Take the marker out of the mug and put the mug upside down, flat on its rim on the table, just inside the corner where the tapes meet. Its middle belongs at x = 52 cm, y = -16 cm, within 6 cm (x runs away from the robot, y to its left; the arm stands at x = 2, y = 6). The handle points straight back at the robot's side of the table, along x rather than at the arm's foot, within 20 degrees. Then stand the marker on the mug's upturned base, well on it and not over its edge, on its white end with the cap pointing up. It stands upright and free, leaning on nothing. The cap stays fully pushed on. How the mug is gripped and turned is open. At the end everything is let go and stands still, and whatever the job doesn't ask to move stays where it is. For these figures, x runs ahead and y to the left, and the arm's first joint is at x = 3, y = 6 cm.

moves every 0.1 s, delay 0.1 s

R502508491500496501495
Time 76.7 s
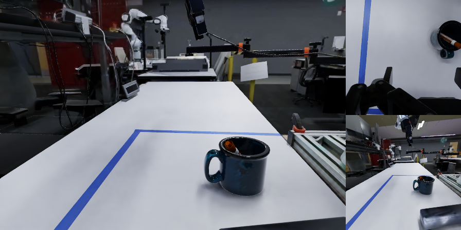C518 R521498396526596491496491400088e606397353

R504515481500492502495
R506524471501487504489
R508528463501484506493
R511526463501483506495
R513525463501482507493
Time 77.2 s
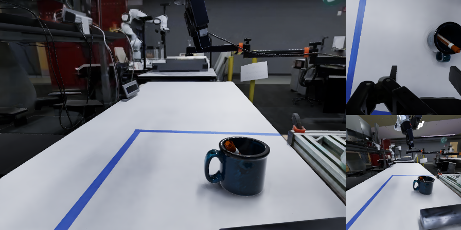C518 R521506389526596493507491401075e608397352

R514524465502482508493
R513523467502483508494
R514524466502482508493
R513525466502482507492
R512524468502483507494
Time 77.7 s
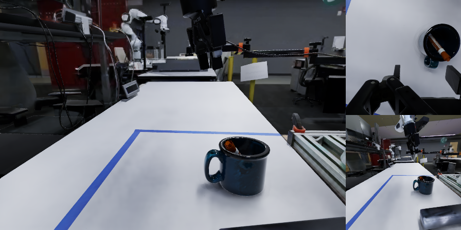C518 R524516375521598497527492404064e615397350

R512525467502482507493
R512525466502482507493
R511524468502482507494
R510527469502483507494
R509528472502484507493
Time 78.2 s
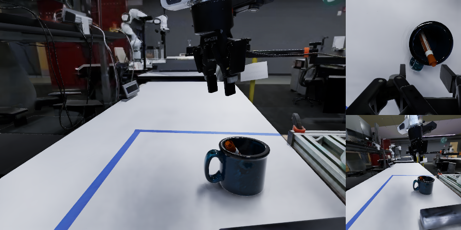C518 R527526363516599501544494411053e618398350

R508527476501486506495
R507521483501489505500
R504519489501492504500
R502518494501494503500
R500518496501495502500
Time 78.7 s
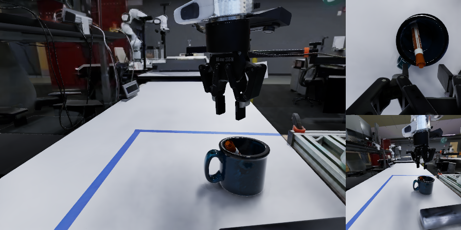C518 R529536353509600504557498418047e618398350

R500517497501495501500
R499515497501496501500
R499513497501496501500
R499512497501496501500
R499511497501496501500
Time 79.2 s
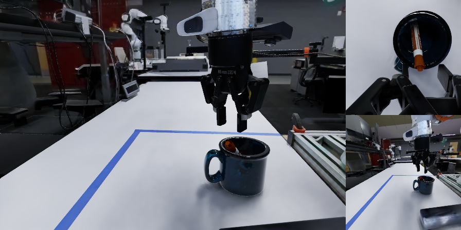C518 R530541352508600504559499420047e613397350

R499511497501497501500
R499508498501497501500
R499505499
R499503500
hold
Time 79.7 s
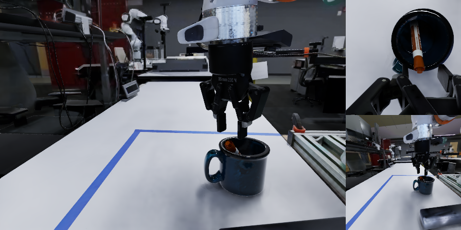C518 R530544352508600505561499420047e610397350

hold
hold
hold
hold
hold
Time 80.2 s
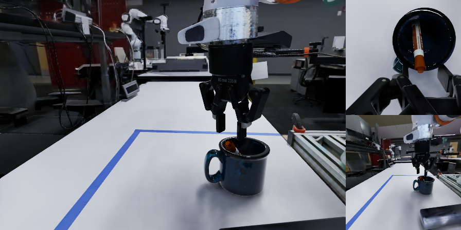C518 R530544352507600505562500422047e609397350

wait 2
R500508500
R499515500500499500500
R499523500
R499527501500498499500
R499520501
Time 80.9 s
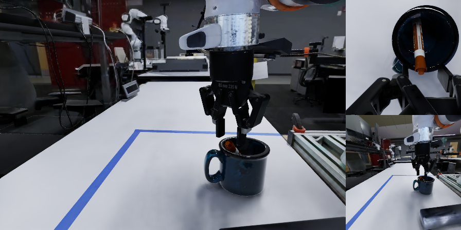C518 R529548351506600505563501423047e606397349

R499512502
R498504502500500499460
R496500503500500500460
R496498503500500500460
R497499503500500500466
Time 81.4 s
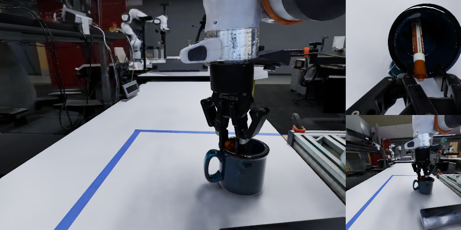C518 R530552351506600505564500423030e600397349

R498499503500500500475
R498500503500500500482
R498500503500500500482
R498500503500500500482
R498500503
R498499503
R498500503
R499500502
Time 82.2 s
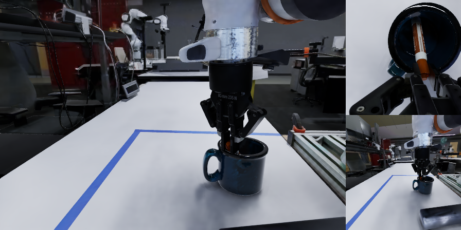C518 R529552351506600505564500423018e600397349

R497485498
R494471495
R494458494497498503490
R497449493493495506490
R503447492489493509490
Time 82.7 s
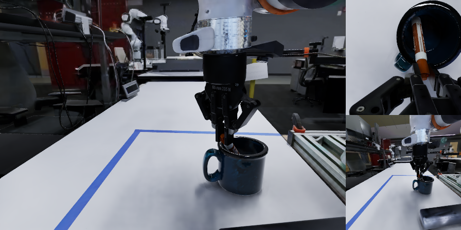C518 R527548352506600506565501424018e602397349

R509449490486492511490
R514452489484491512490
R516454486483490513490
R513455482481487514490
R508455477480485515490
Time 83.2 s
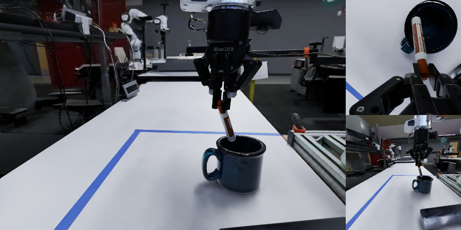C518 R525530355493600493573501431018e628401355

R496466467479482512490
R486477458480480509490
R477488453482479506490
R470495453485479503490
R465499458487480502490
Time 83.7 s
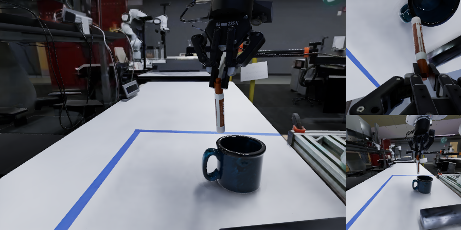C518 R521520348482594471586501449018e639407365

R462502462488481501490
R462504466490482501490
R462504468490482501490
R464505469491483501490
R466506469491484501490
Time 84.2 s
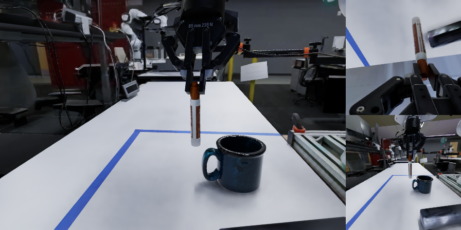C518 R510519338487589456595499469018e622403373

R470509470492485500490
R473512470492485500490
R477516472493487500490
R479519474494488500490
R483521478495490499490
